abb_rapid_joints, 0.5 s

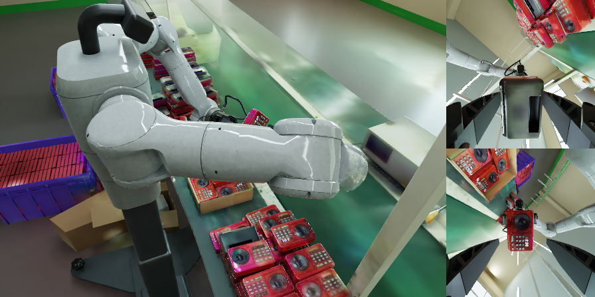R joints 10 -52 -52 -79 -68 -9 -71, 386 -25 306, -29 93 -24, -68 -2 73, 89. L joints 18 -38 42 -91 55 28 67, 347 43 264, 23 -95 22, 70 0 -72, 72. Camera -1 -632 878, 28 69 -67, 93 -37 0
T_ROB_R: MoveAbsJ [10.1,-52.5,-51.8,-79.0,-67.8,-8.7,-70.7], vmax, fine, tool0;
T_ROB_R: g_MoveTo 89.3;
T_ROB_L: MoveAbsJ [18.1,-38.3,41.7,-91.4,54.9,28.3,66.8], vmax, fine, tool0;
T_ROB_L: g_MoveTo 71.8;

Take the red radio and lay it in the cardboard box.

T_ROB_R: MoveAbsJ [10.1,-52.5,-51.7,-79.0,-67.8,-8.7,-70.7], vmax, fine, tool0;
T_ROB_L: MoveAbsJ [21.5,-39.5,39.7,-90.9,52.5,30.2,69.0], vmax, fine, tool0;
T_ROB_L: g_MoveTo 31.3;
